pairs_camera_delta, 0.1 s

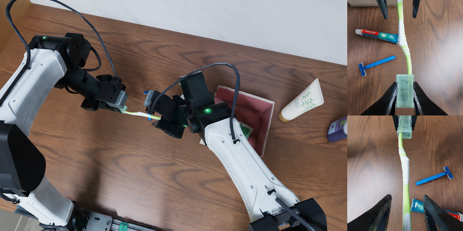R -46 8 655, -67 6 74, 30 -89 35, 43. L -162 -25 655, 55 45 71, -32 89 -32, 20. Camera 760, 0 -34 -94

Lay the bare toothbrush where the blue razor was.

R: position x=+0 y=-1 z=+0 rotation rx=+0.0 ry=+0.2 rz=+0.2 grip=-1 | L: grip=-6
